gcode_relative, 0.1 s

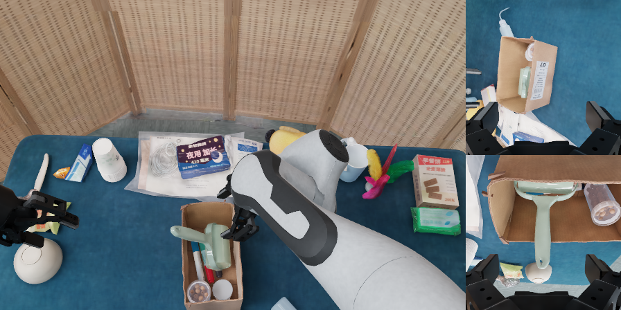R 420 51 255, -10 56 -82, -98 -18 0, 85. L 306 339 396, 0 -56 -83, -27 80 -54, 85. Camera 77 20 1126, 50 2 -87, 8 -100 2

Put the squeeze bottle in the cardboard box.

T1 G91 G1 X-5.9 Y-3.9 Z-2.3 A-0.9 B-1.6 C3.6 S84.6
T2 G91 G1 X0.0 Y0.0 Z0.0 A0.0 B0.0 C0.0 S85.0
